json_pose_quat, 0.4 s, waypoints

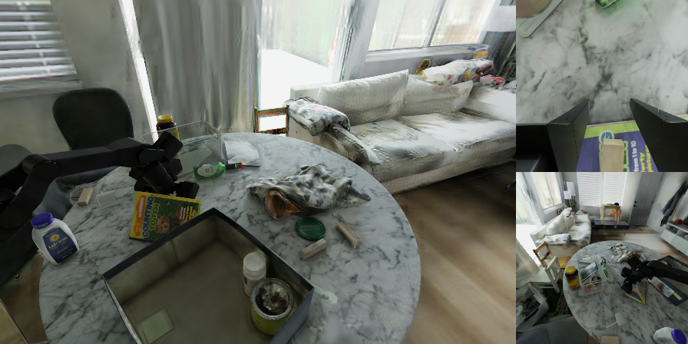R 583 53 28, 39 12 -92, 33 -94 2, 48. Camera 223 -507 562, 68 46 -57, 57 -82 1
{"arm": {"position": [0.583, 0.053, 0.028], "rotation": [0.025, -0.965, -0.164, -0.204], "gripper": 0.048}}

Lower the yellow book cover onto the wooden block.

{"arm": {"position": [0.599, 0.060, 0.039], "rotation": [0.048, -0.951, -0.180, -0.245]}}
